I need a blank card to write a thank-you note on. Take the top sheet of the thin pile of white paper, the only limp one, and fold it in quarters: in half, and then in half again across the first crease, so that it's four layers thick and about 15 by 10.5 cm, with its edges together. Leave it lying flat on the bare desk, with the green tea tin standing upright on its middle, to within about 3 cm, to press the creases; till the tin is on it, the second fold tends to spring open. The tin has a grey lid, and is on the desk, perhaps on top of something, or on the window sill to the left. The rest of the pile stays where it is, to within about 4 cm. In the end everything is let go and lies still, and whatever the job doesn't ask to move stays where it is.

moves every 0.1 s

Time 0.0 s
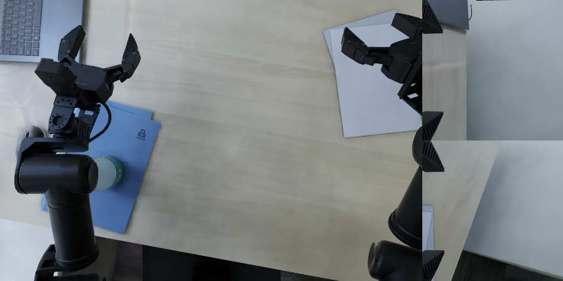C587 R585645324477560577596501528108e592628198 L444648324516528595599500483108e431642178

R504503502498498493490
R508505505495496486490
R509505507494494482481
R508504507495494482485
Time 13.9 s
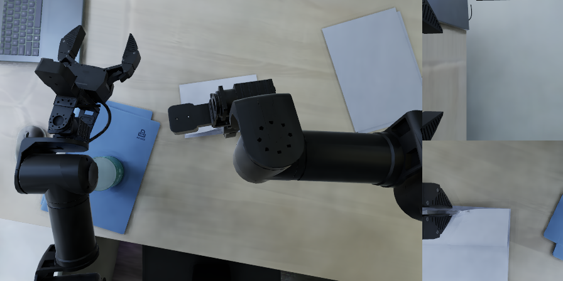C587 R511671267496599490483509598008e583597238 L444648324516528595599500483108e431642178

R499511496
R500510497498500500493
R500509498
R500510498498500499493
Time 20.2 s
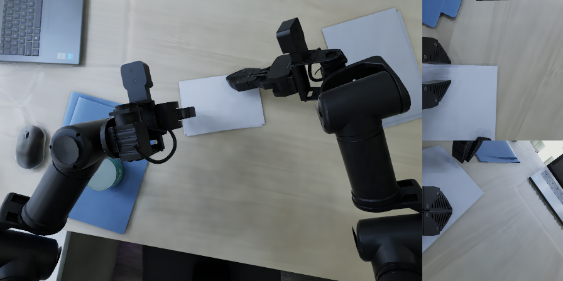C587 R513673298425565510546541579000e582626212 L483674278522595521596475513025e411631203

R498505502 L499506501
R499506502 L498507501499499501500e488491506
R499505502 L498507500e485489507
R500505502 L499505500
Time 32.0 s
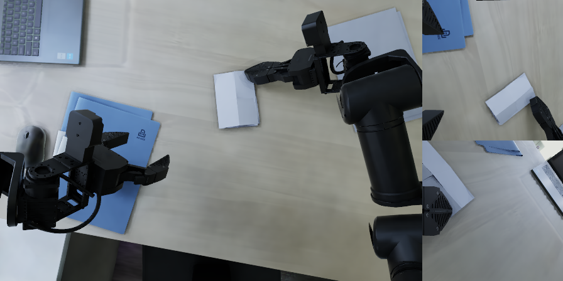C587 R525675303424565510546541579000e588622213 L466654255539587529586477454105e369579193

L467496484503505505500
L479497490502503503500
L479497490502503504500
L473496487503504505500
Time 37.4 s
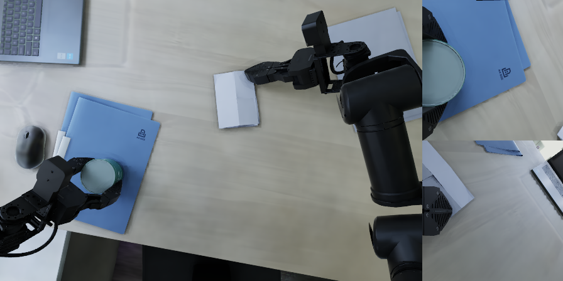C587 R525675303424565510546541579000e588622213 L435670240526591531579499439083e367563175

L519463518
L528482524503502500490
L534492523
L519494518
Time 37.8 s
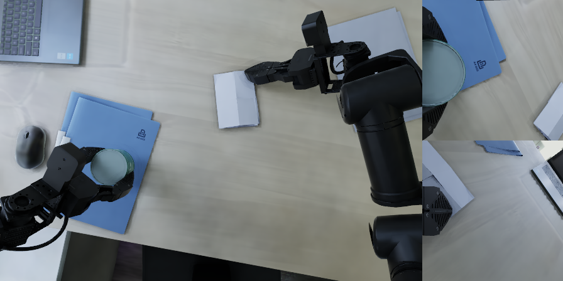C587 R525675303424565510546541579000e588622213 L446663247526591532578500438083e367569182

L520496517
L525499520501501501490
L533498523
L520497518
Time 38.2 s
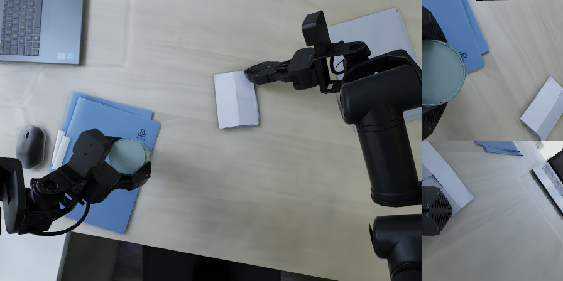C587 R525675303424565510546541579000e588622213 L456664253526591532577500437083e370580193

L521497517
L526498520
L533498523
L521498517501501499490
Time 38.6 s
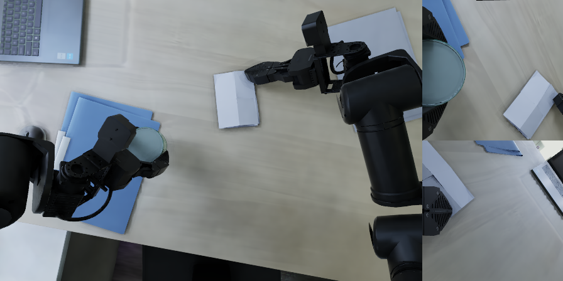C587 R525675303424565510546541579000e588622213 L466664259526591532577500436083e376589204

L521499515
L526499518
L533499520e527525529
L520499515e519517518
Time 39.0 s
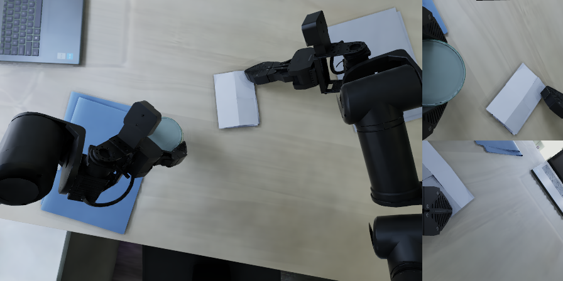C587 R525675303424565510546541579000e588622213 L476664265527591532577500436083e384596213

L521499515500500499490
L526499519
L532499521500501500490
L520499515
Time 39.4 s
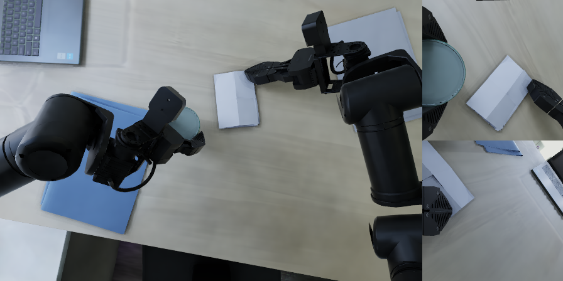C587 R525675303424565510546541579000e588622213 L486664271527591531576500435083e393601222

L520499515
L526499518
L533499520501501499490
L520499515
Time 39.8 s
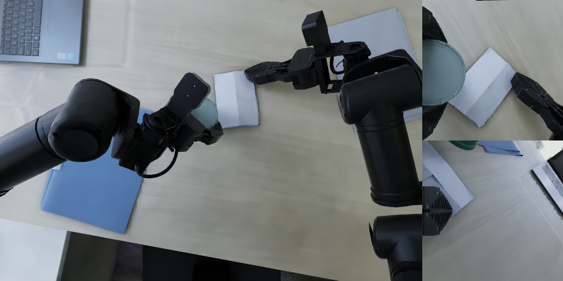C587 R525675303424565510546541579000e588622213 L497665277528591532575500434083e403603229

L520499514
L526499518
L532498521500501500490
L519499516
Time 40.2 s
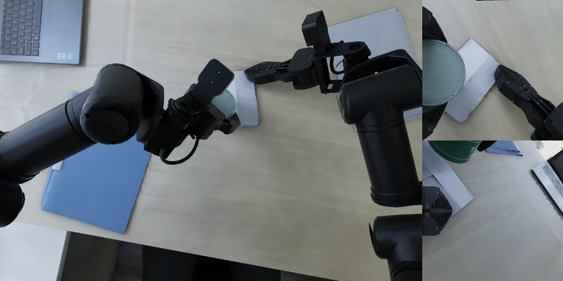C587 R525675303424565510546541579000e588622213 L507665283528591531575500434083e413604235

L519500515
L522502515
L524500514
L518500513501501500490
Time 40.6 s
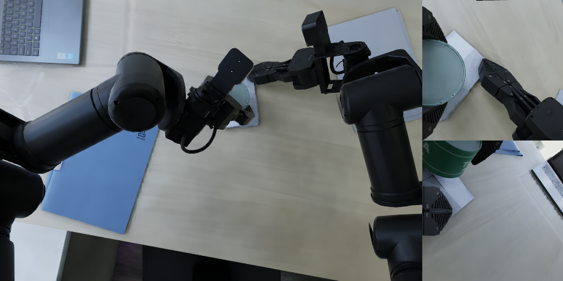C587 R525675303424565510546541579000e588622213 L515667287528591531574500433083e421603238

L511499509
L506503506e509504500
L503507505e507506498
L504508502
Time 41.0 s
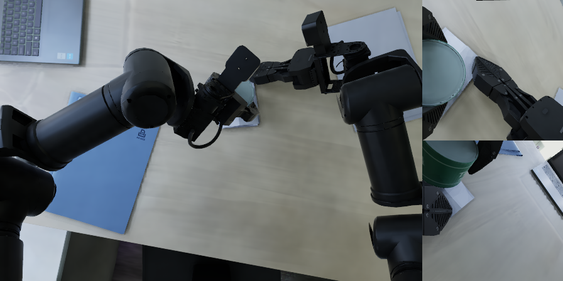C587 R525675303424565510546541579000e588622213 L517669289528591531574501433083e425604239

L503506502
L504505502
L504506502
L503506502
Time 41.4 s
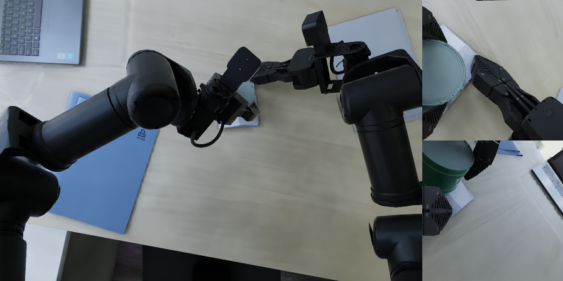C587 R525675303424565510546541579000e588622213 L518672290528591531574501433083e426605238

L502504501
L502502501
L502500501
L501499501
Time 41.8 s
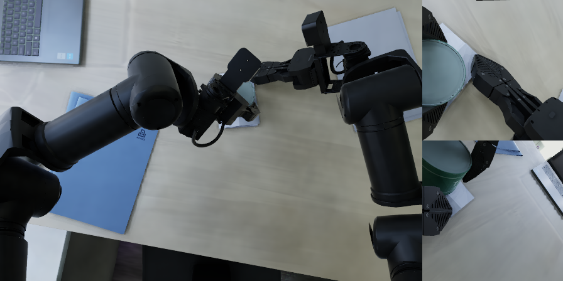C587 R525675303424565510546541579000e588622213 L519673290528591531574501433083e426606238

L501499501
L501499501
L501499501
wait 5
L500501501
L500504500
L500506500
L500508499
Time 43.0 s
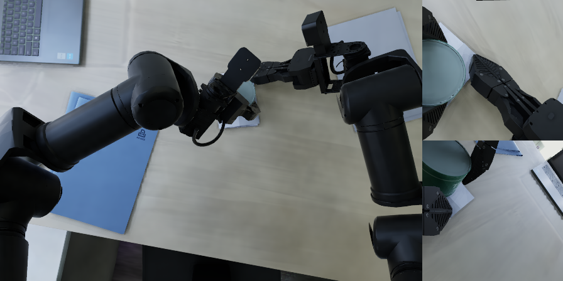C587 R525675303424565510546541579000e588622213 L519674291528590532574500433083e426606238

L499509498
L499509498
L499509498
L498510498
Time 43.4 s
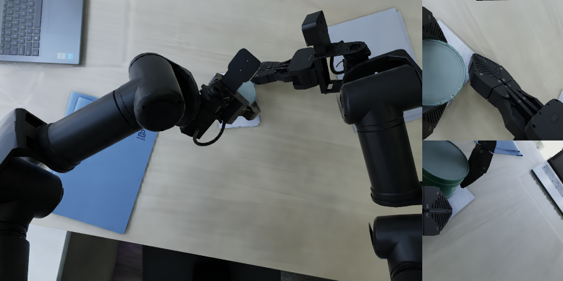C587 R525675303424565510546541579000e588622213 L520675291529590532574500433083e426607238

L500500500500500500490
L500500500
hold
L499502499
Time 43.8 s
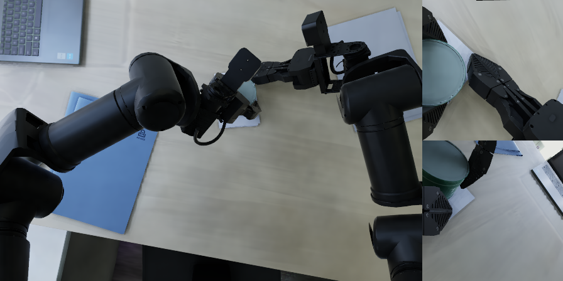C587 R525675303424565510546541579000e588622213 L520675291529590532574500433083e427607238

L499502499
L499502499
L499502499500500500526
L499502499500500500526
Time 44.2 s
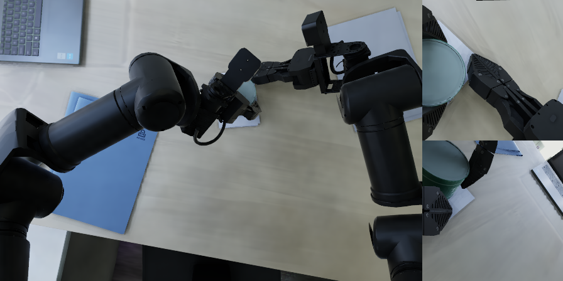C587 R525675303424565510546541579000e588622213 L520675291529590532574500433091e427607238

L499501499500500500521
L500499500500500500511
L500500500
hold
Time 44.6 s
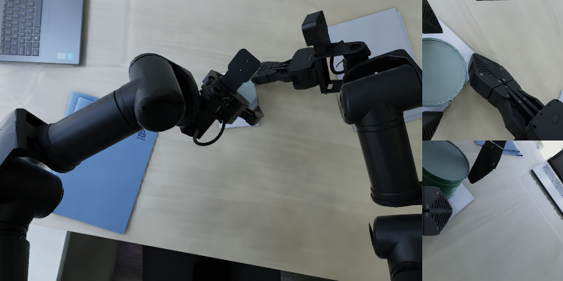C587 R525675303424565510546541579000e589622214 L520676291529590532574500433108e426606238

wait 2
R503491500500499500514 L498483498
R507482501500499500506 L496466496
R519475504500500499521 L494454498
R528473506500500500517 L491454498
